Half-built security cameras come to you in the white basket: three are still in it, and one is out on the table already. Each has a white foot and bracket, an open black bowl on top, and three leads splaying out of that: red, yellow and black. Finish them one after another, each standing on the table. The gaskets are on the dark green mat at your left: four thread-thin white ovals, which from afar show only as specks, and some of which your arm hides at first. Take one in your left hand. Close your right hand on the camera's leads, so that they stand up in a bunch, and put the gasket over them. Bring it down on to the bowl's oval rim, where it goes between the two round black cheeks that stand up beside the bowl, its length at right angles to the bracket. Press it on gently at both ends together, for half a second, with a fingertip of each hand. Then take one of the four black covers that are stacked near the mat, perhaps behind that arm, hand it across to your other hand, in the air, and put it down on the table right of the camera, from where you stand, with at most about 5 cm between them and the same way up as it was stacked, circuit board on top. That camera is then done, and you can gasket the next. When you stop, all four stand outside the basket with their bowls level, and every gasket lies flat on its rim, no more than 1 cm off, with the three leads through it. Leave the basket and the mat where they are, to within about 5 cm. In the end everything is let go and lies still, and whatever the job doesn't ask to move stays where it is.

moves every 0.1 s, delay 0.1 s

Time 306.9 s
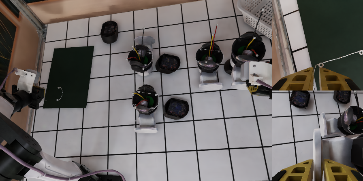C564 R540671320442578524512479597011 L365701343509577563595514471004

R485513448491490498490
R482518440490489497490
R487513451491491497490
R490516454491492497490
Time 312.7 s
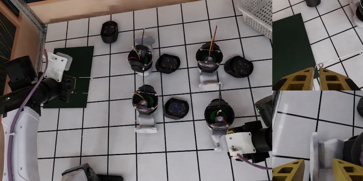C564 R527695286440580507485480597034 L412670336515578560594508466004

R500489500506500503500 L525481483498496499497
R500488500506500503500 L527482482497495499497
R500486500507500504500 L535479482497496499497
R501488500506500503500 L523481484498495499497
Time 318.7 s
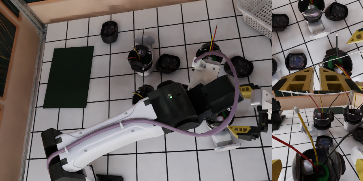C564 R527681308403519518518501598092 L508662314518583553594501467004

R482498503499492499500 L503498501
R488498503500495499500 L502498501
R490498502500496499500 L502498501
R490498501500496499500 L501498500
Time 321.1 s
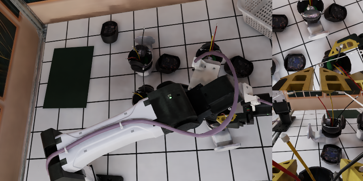C564 R517680309402519503503501600048 L509662314519582554594500467004

R501501501501501500460
R501501500500500500476
R501501500500500500494
hold
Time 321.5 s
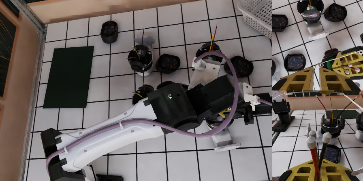C564 R517680310402519504504500600002 L509662314519582554594500467004

hold
hold
hold
hold
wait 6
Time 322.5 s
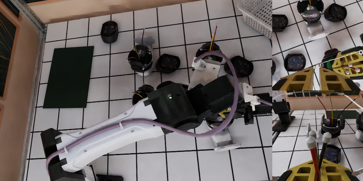C564 R517680310402519503504500600001 L509662314519582554594500467004

L500506500
L500511500
L500516500
L502516501
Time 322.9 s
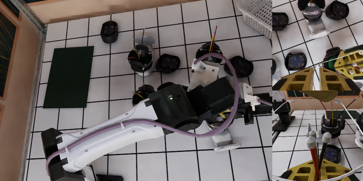C564 R517680310402519503503500600001 L508664314517583553594501467004

L504513501501499497497
L506511502502499496497
L506505502502500496497
L506500502502500496497
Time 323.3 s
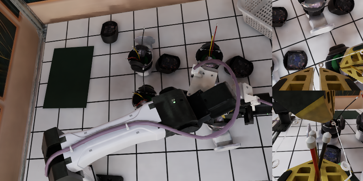C564 R517680310402519503503500600001 L507671313516584552594503467004

L506495502502500496497
L505495501502500497497
R500500500499500500520 L504496501
R500500500499500500520 L503496501
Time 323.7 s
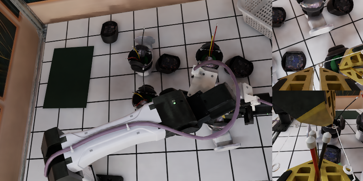C564 R517680309402519503503500600004 L508671314517583553594501467004

R500500500500500500514 L503496501
R499497500 L502497500
R500497501 L502498500
R500497501
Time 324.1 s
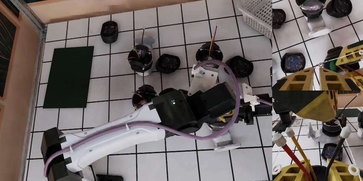C564 R517681309402520503503503600020 L508670314518582554594501467004

R510496501503505500507
R520496500505510500507
R533495500506516500514
R540493501508520500510
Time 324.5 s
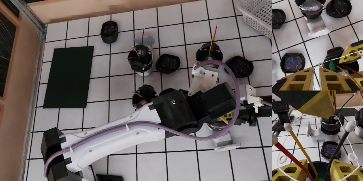C564 R521681309402520508509502600029 L509670314518582554594501467004

R540492503509520499513
R537494502508519499508
R530495502507515499509 L501508499
R524498501504512499505 L503516498500499499497
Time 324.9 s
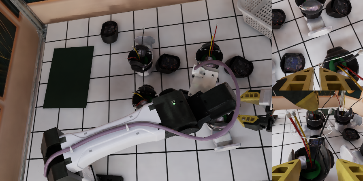C564 R534679309406518530529494595044 L509670314519582554594500467004

R514499501503507499500 L502516498
R506500499501503499500 L502519498
R502501497 L502517499
R501501497 L502519499
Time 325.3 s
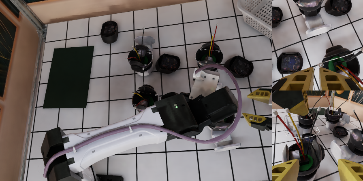C564 R538678310409518537536492593047 L510674313519582554594500467004

R501500498 L501518499
L501515499
L501514500
L501515499
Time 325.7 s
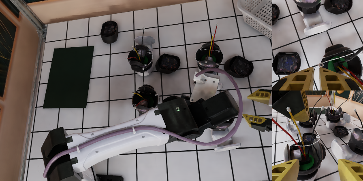C564 R538678309409518537537491593047 L510677313520582554594499467004

L500516499
L500515499
L499513500
L499511500
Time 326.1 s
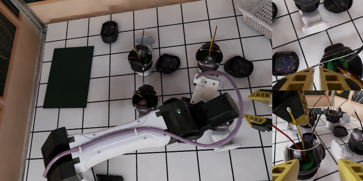C564 R538678309409518538537491593047 L511679313520581555594499467004

L499511500
L498511500
L498511499
L498510499
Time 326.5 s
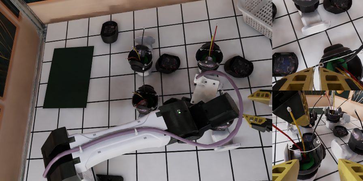C564 R538678309409518538537491593047 L511680313521581555594498467004

L499508500
L500506500
L500505500
L500505500
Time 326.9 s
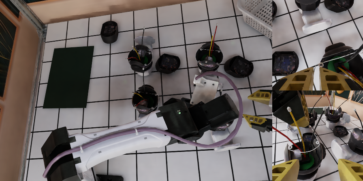C564 R538678309409518538537491593047 L510681313520581555595499468004

L500505500
L500503500
hold
hold
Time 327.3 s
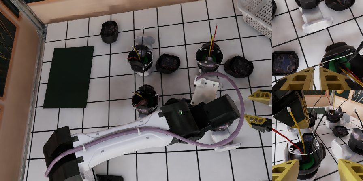C564 R538678309409518538537491593047 L510682313519582554595500468004

hold
L500504500
L501508501
L501513501499501500497
L501515501
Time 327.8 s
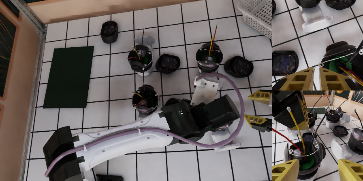C564 R538678309409518538537491593047 L510684312519582554595500468004

L502511501
L503509501500501500497
L505507501
L504509501
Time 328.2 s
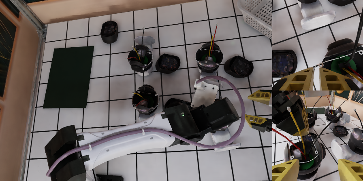C564 R538678309409518538537491593047 L510687313518582554595500468004

L503507500
L504506500
L506504500
L508505500
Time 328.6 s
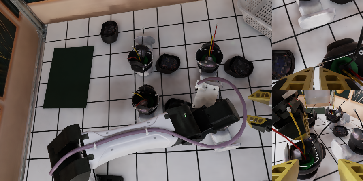C564 R538678309409518538537491593047 L511690313518582554595500468004

L506503499
L505500500
L504497500
L503497500
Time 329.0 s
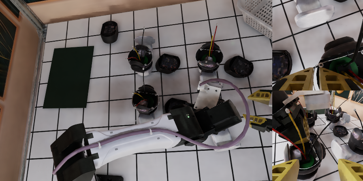C564 R538678309409518538537491593047 L512692313518582554595501467004

L503497500
L503497500
L503497500
L503498500
L503497500
L503497500
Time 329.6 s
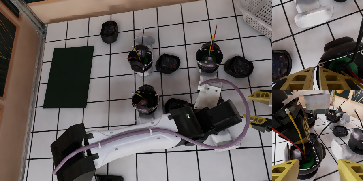C564 R538678309409518538537491593047 L512692313518582554594501467004

L502497500
L502497501
L502498501
L501498501
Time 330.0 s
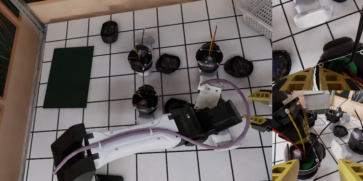C564 R538678309409518538537491593047 L512691312518582554594501467004

hold
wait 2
R498501500500500497494
R496503500499499494494
R492505499497497490485
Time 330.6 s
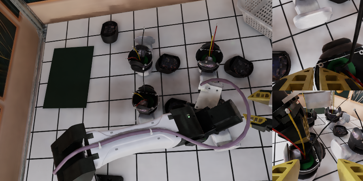C564 R538679309410519538537491592044 L513691313518582554594500467004

R490504500496496487488
R487504500495495483479 L500500500500500500514
R487509498494495480485 L500500500500500500509
R488511497493495480484 L500494500500500498507
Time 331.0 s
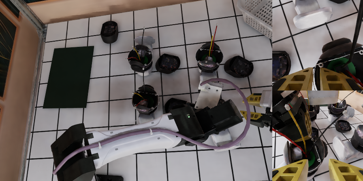C564 R535680309411531535533488594021 L513691313518582554594500467010

R491512497493496482491 L500489500501500497500
R495511498493498487500 L500488500501500497500
R497509498495498490493 L500485500501500496500
R498505499496499493494 L500482500501500495500
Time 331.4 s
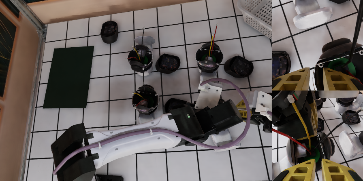C564 R532682308416546530527488595003 L513691313518582554594500467014

R497501501497498494500 L500479500502500494500
R496499502498498495500 L500476500502500494500
R495499502499497496500 L500475500502500493500
R495499501499497496500 L500476500502500494500
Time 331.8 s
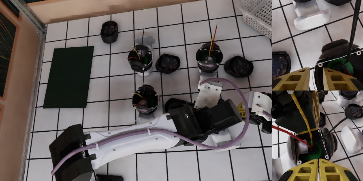C564 R532684308419552528526488596000 L513689313520581555594499467014

R496498501499498497500 L500479500501500494500
R497496502 L500482500501500495500
R497496502 L499484500501500496500
R497495502 L500485499501500496500
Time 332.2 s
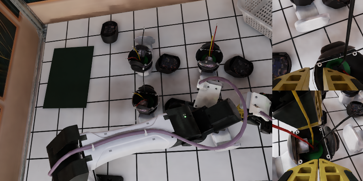C564 R532685307421554527525489596000 L513687313521581555594498467014

R496495502 L500485499501500496500
R497496502 L499485500501500496500
R498499501 L499487500501500496500
L499492500
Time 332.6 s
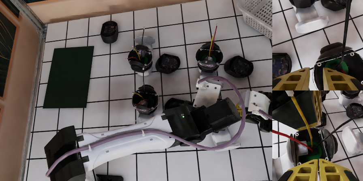C564 R531683308420554527524488596000 L513685313523580556594496467014

hold
L500503499
L500503500
L500503500
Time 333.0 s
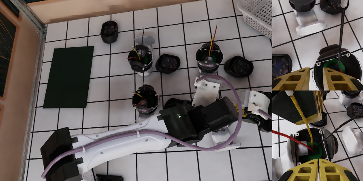C564 R531684308420555526524489596000 L513683313525579556594494467014

L500503500
L500503499
L500503499
L500503500
L500503500
L500503500
R500503500498498500500 L498509496499500503487
R499506499497496500500 L496514494498500505487
R499510499495496500500 L495519494498500506500
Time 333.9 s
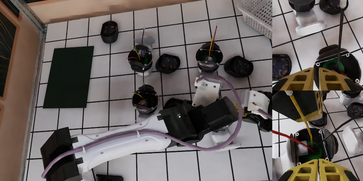C564 R531684308421555525523489597000 L513683313525579556594494467002

R499512497493497500500 L495525495497500508500
R499512496493498501500 L495528495497500509500
R499511496493499501500 L495530495497500509500
R499509497494499502500 L494527495497500508500
